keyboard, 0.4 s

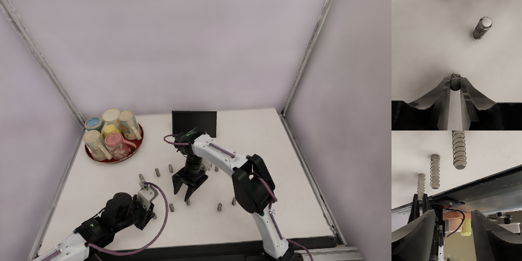R -74 748 338, -20 92 -33, 81 -4 -59, 46. L -194 798 289, 52 64 57, 75 -2 -66, 15. Camera 859, -2 75 66, 100 3 0

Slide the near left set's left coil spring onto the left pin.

R> d58 r6 w2 i5 q5 l2 x8 L> r1 z22
